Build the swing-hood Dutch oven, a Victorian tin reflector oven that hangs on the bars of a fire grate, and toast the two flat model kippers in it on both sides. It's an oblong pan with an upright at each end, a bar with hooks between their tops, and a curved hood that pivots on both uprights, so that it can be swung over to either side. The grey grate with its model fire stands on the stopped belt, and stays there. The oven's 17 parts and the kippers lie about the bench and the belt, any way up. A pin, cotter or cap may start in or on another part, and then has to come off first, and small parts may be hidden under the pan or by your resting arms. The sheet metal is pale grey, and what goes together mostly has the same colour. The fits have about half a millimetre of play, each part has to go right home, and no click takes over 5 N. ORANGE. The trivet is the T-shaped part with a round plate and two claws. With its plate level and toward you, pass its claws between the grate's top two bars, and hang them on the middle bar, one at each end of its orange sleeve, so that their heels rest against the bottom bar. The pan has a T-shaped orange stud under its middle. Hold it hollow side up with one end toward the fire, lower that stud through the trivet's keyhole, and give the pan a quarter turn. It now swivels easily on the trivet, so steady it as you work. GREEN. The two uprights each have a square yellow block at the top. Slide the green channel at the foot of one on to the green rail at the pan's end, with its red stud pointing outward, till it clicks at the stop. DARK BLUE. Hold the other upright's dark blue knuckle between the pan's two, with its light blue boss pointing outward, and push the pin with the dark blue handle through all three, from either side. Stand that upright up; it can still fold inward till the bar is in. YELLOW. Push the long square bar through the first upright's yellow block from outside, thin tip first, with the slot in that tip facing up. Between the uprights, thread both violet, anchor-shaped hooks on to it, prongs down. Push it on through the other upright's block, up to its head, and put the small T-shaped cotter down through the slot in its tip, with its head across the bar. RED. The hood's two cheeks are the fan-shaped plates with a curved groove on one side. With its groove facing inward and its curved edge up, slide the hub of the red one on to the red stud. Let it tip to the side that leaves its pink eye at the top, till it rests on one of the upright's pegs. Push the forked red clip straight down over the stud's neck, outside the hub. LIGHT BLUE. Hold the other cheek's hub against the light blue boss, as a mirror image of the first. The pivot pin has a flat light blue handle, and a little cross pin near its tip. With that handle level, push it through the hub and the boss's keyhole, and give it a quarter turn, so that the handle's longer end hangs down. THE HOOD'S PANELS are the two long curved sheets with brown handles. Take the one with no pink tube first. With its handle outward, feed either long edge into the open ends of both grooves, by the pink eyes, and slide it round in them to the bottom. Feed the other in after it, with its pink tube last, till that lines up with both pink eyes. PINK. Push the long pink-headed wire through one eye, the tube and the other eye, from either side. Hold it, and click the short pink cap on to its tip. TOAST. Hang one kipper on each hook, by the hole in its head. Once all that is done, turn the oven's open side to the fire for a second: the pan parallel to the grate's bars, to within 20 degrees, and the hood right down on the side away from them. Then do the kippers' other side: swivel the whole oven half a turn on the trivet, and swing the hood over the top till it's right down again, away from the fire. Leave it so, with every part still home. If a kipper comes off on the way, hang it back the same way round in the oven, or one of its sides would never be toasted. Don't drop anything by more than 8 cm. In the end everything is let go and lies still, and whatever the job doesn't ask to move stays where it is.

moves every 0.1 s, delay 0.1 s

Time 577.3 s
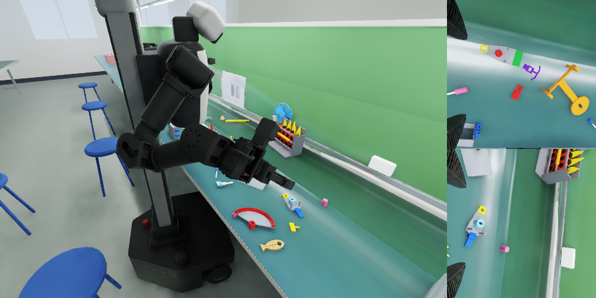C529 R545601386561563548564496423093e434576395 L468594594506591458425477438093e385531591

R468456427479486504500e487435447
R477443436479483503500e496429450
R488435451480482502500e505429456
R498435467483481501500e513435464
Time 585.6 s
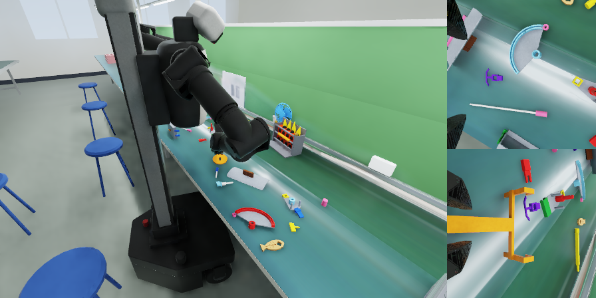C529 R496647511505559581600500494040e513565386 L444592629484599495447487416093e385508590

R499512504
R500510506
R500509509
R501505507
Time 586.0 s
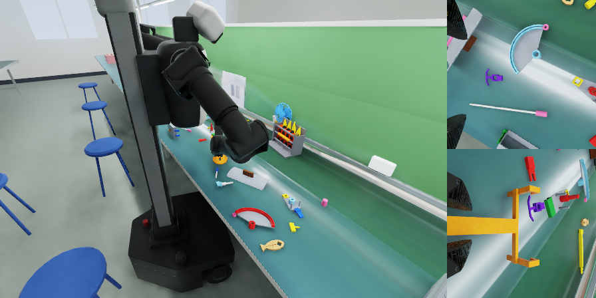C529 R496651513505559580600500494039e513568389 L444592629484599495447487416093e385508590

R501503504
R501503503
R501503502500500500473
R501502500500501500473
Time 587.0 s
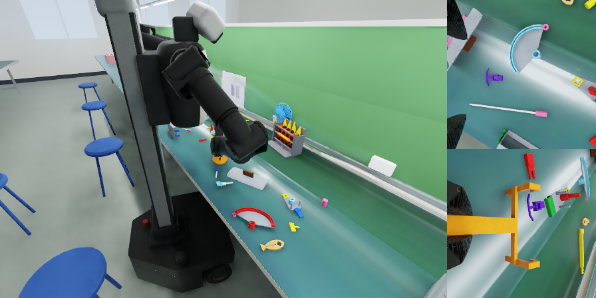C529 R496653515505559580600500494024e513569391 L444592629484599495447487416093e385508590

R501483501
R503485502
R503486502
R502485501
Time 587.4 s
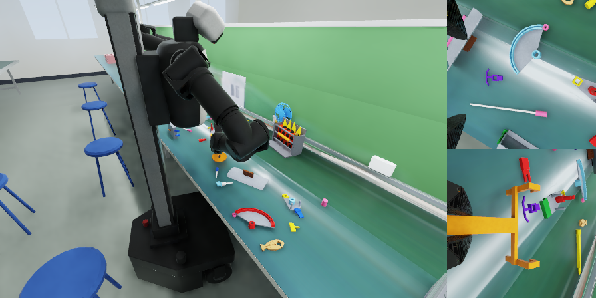C529 R495648515505560580600500494024e514567389 L444592629484599495447487416093e385508590

R502481502
R503485502
R503491503
R502496502
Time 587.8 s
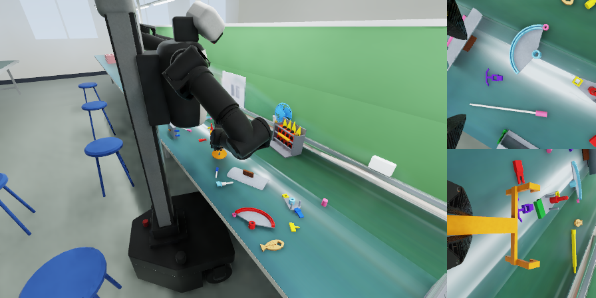C529 R495644515505560580600500494024e515566388 L444592629484599495447487416093e385508590

R502497501
R502497501
R501497502
R501497502
R501498501
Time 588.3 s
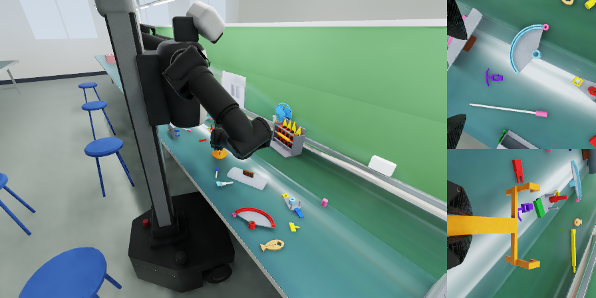C529 R496643515505559580600500494024e515566388 L444592629484599495447487416093e385508590

hold
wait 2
L503502501499501499500e502501502
L513508502498503498500e507502509
L528517503496506496500e516505519
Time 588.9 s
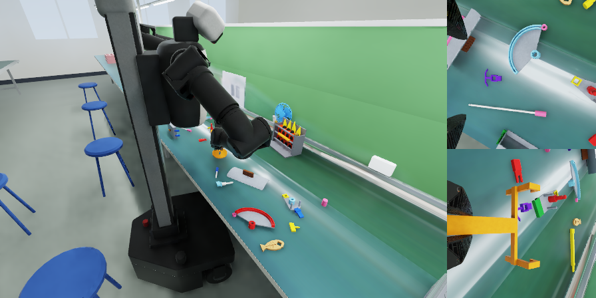C529 R496643515505559580600500494024e515565388 L445592629485599495446487417093e386508591

L543526501494509494500e525508528
L555533498493511493500e533511533
L566539491491512491500e542515536
L576544483489512489500e549519536
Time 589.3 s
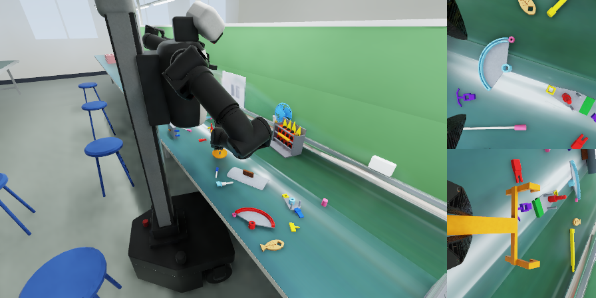C529 R496643515505559580600500494024e515565388 L464603628494599488434487426093e397512601

L582546474488511488500e555523533
L586546464487509487500e559526529
L588545456487507486500e561529523
L586543449487505486500e562531516
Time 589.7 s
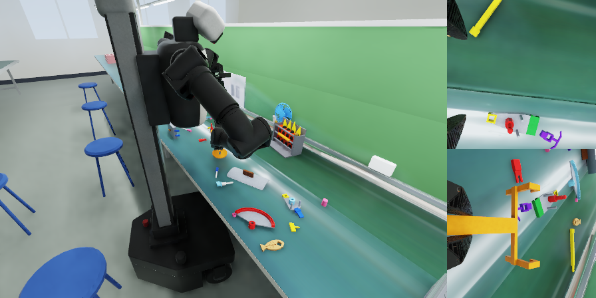C529 R496643515505559580600500494024e515565388 L500621616511595471422490439093e419521613

L582539444487504487500e561533509
L575534443488502488500e558532502
L567528445489500490500e552530497
L556523450490499492500e544527493
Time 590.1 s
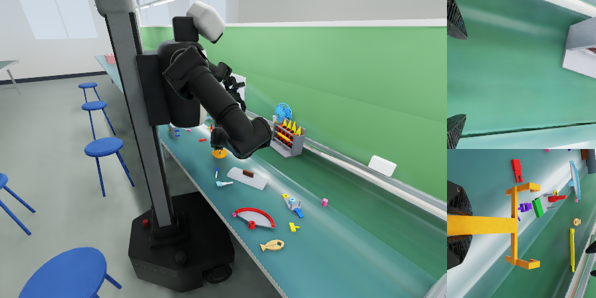C529 R496643515505559580600500494024e515565388 L534635594528584454418496443093e442533616

L546518458492498493500e535523492
L532514469494498495500e525517492
L518509481497499497500e515510495
L506505493e506504498
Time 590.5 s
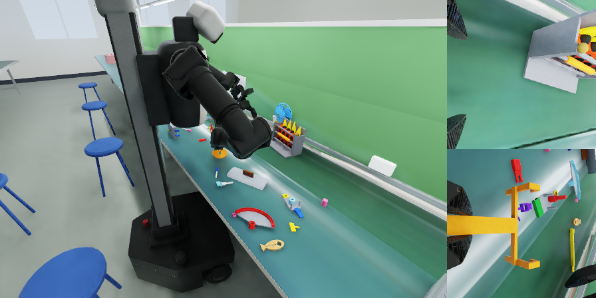C529 R496643515505559580600500494024e515565388 L551640578537575446419497441093e455541614

L500502499
hold
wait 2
R507501503500502500490e501501502
R526502510500508499490e503505508
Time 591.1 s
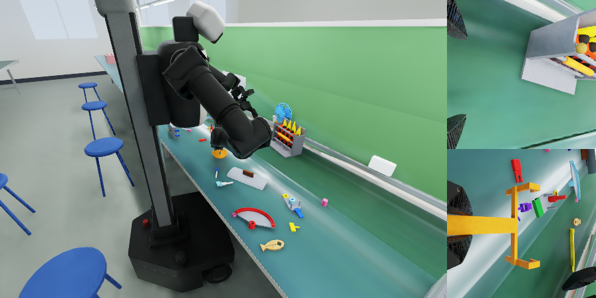C529 R496643515505559580600500494024e515566389 L552641577538575446419498441093e456542613

R552502518499516497490e505510516
R573501523499524497490e506514523
R585498524498529498490e506517529
R591496519497533499490e505518534
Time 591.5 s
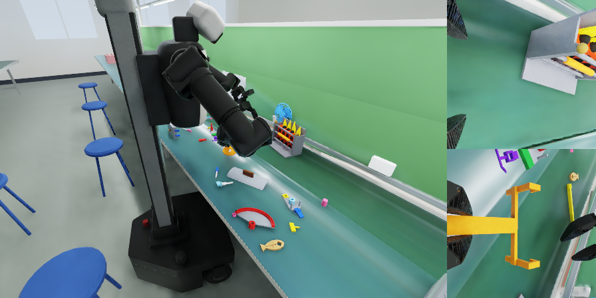C529 R520643522528560575594497467024e517570395 L552641577538575446420498441093e456542613

R589493513498535502490e504517536
R578494504497535505490e502516536
R564495496495534507490e500515535
R546497493495530510490e499512533
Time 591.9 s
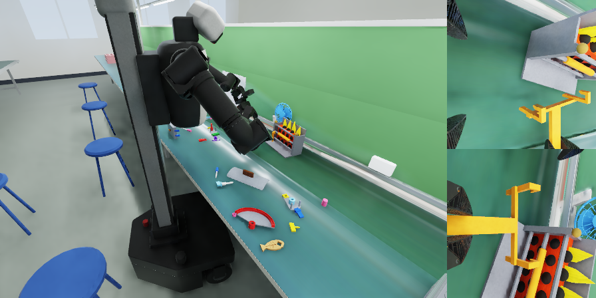C529 R554641525558566548566497425024e519576409 L552641577538575446420498441093e456542613

R531499491496524511490e498509527
R519501491497517509490e498507519
R509501495498510506490e498504512
R502502498499504502490e498502506
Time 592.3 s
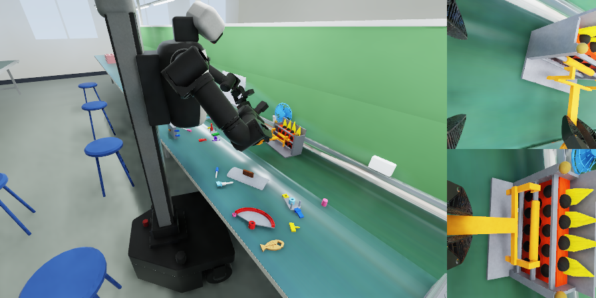C529 R566640521560575526540499408024e518579419 L552641577538575446419498441093e456542613

R499503499
R499504499
R499503499
R499502499
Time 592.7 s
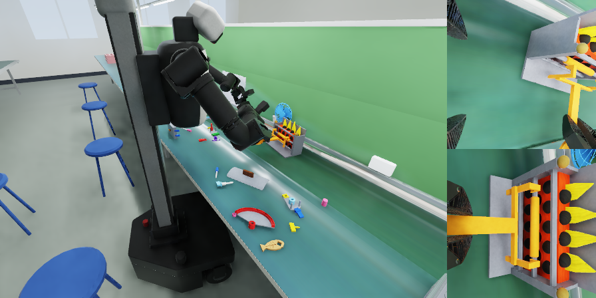C529 R566640521560576524538500408024e518580421 L552641577538575446419498441093e456542613

R499502499
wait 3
R508500503e503498504
R522500508e509494511
R528496510500500501490e511492513
R519494505e507495508
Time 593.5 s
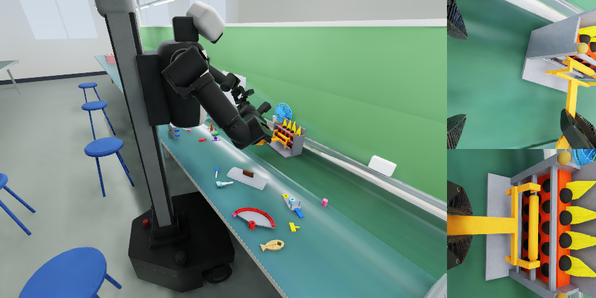C529 R570642523559577524539499408024e519579423 L552641577538575446419498441093e456542613

R508496502
hold
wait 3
R501498501500501501490
R501496501499501503490
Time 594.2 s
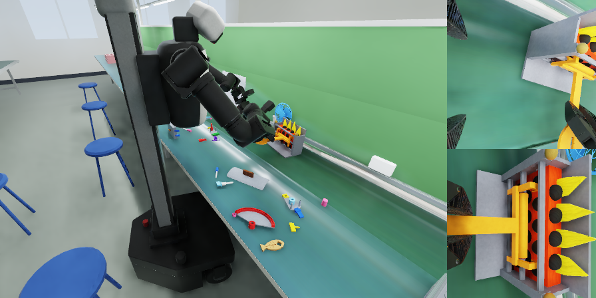C529 R573641523559577524538499408024e521578424 L552641577538575446419498441093e456542613

R502496501
R503497501
hold
hold
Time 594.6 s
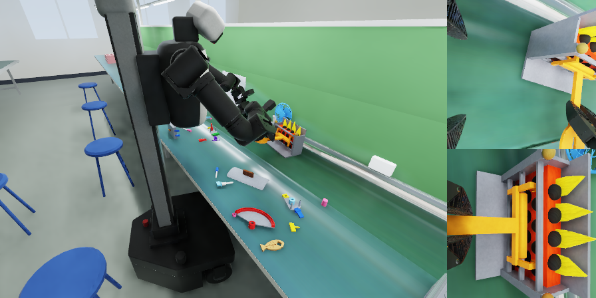C529 R573640524557579523538499407024e522577426 L552641577538575446419498441093e456542613

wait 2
R501499500500500501490
R500502500
R500504500
R500504500
R500506500
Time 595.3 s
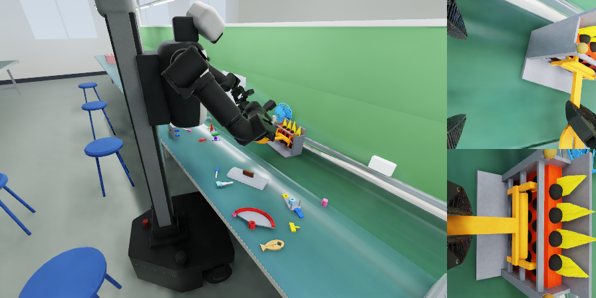C529 R573640524557579522538499407024e522577426 L552641577538575446419498441093e456542613

R500507500
R500506500
R499505500
R499505499
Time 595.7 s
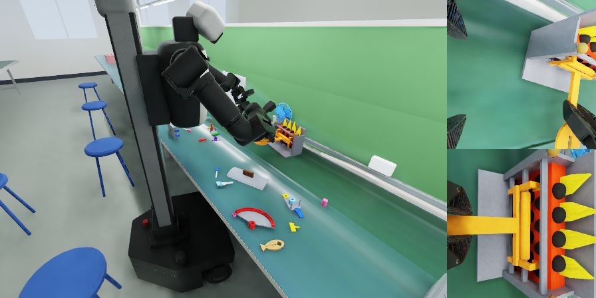C529 R573642524557579523538499407024e521578426 L552641577538575446419498441093e456542613

R499506499
R499505499
R499505499
R499506499
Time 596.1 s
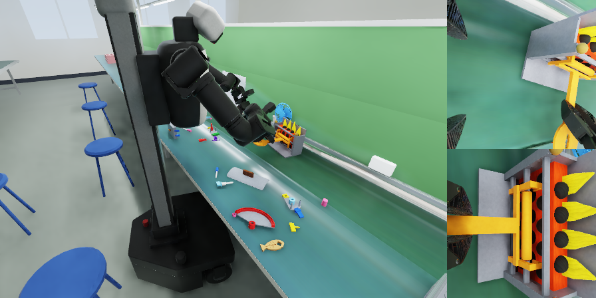C529 R573643524557579523538500407024e521578426 L552641577538575446419498441093e456542613

R499507499
R499505499
R499504499500500499490
R499504500
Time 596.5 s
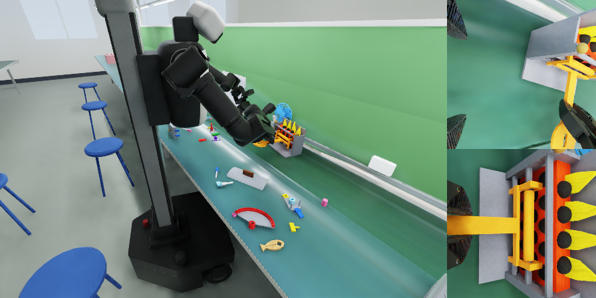C529 R573645524557579523538500407024e521578426 L552641577538575446419498441093e456542613

R499504500501500498490e501499497
R500503500e501499496
R500503499501499498490
R500503499
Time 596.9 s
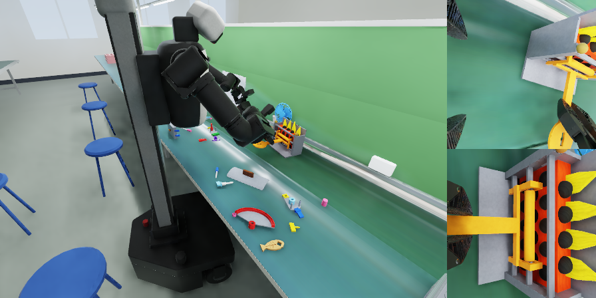C529 R573646524559577524538500407024e521578425 L552641577538575446419498441093e456542613

R499503500501500498490
R500502500501500497490
R500503500
R500503500501500498490
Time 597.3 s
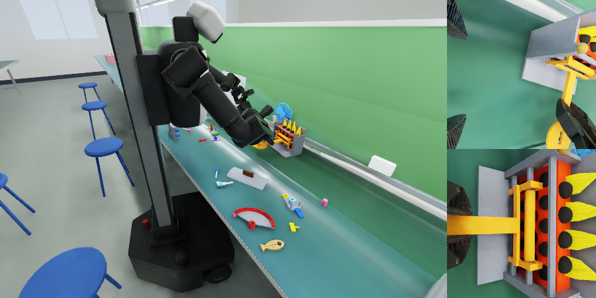C529 R574646524561575524538499407024e520579425 L552641577538575446419498441093e456542613

R500502500
hold
hold
hold
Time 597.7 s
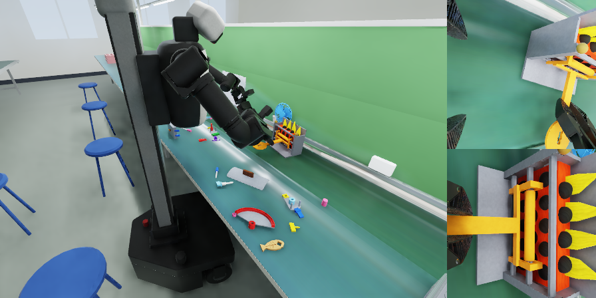C529 R574647524563574525538499407024e519580425 L552641577538575446419498441093e456542613

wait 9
R500501500500500500514
R500500500500500500508
R496495498500500500505
R493491496
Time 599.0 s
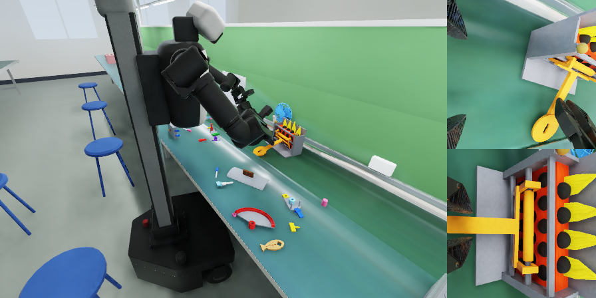C529 R574646524563574525538499407031e519579424 L552641577538575446419498441093e456542613

R491489496
R491490496
R492490497
R493489496
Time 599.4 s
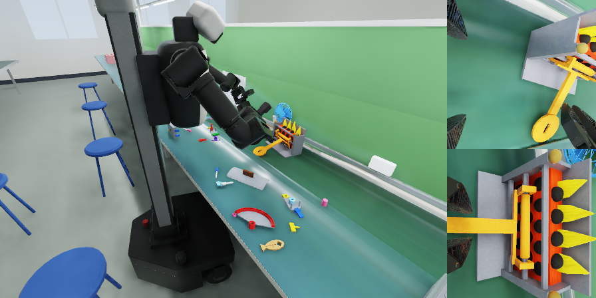C529 R571641523563573525538499407031e519579422 L552641577538575446419498441093e456542613

R494488497
R495487497
R497492498
R499497498
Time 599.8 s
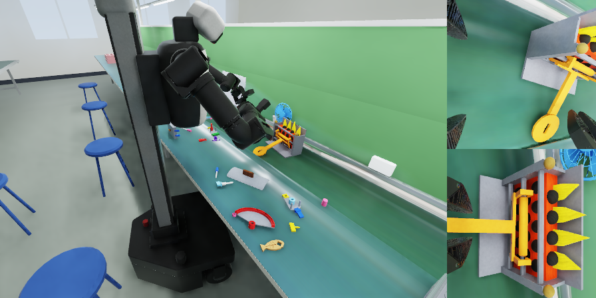C529 R569636522563573525538499407031e520578421 L552641577538575446419498441093e456542613

R499501498
R499501498
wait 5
R511504505501501498500e503498505
R533507514504503492500e509494513
R540505515505502489500e510493515
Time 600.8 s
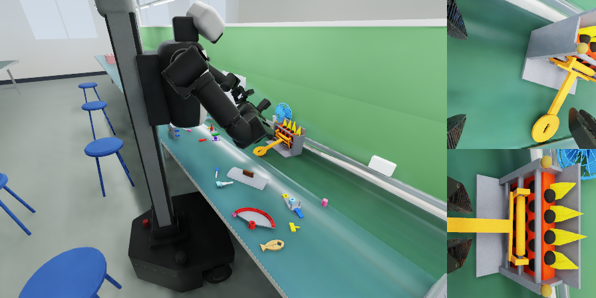C529 R573637524565571526536500407031e521578422 L552641577538575446419498441093e456542613

R521503506501500493500e506496508
R505502501
hold
hold
